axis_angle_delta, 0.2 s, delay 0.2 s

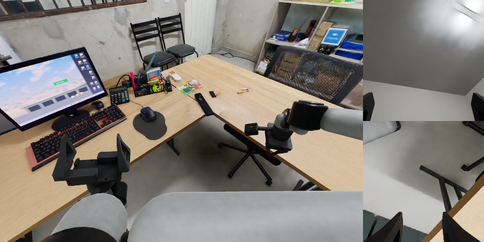R 373 -264 121, -1 -5 -100, 94 -34 1, 36. L 239 241 372, 26 -18 95, 19 -95 -23, 89. Base. Camera 64 61 602, 70 2 -72, 0 -100 -2

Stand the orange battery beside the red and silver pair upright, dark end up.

right rotation: -0.73 -0.09 -0.68 0.1
left position: 0.0 0.0 0.0; rotation: 0.57 0.03 0.82 0.1
base: 2.0 0.4 0.0
